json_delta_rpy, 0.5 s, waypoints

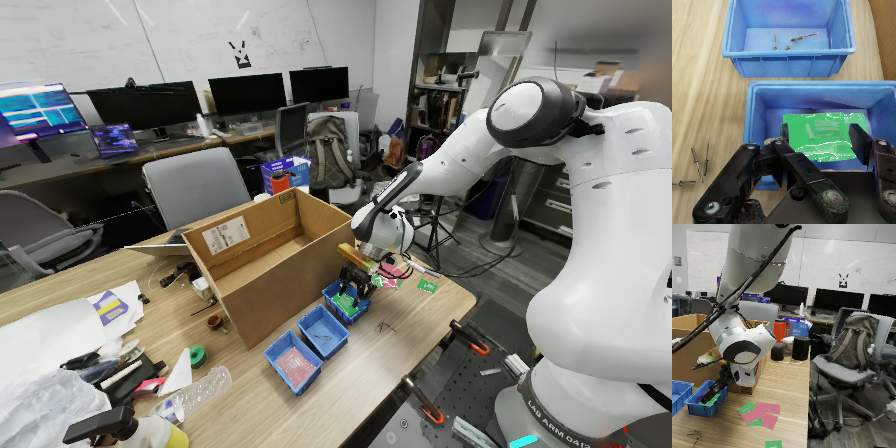R 505 73 45, -4 63 -78, 100 5 -1, 56. Camera 99 395 738, 65 -47 -59, -62 -79 -5

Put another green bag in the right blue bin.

{"arm": {"position": {"x": -1.4, "y": -0.2, "z": 1.7}, "rotation": {"roll": -0.2, "pitch": 0.0, "yaw": 0.0}, "grip": 0.20}}
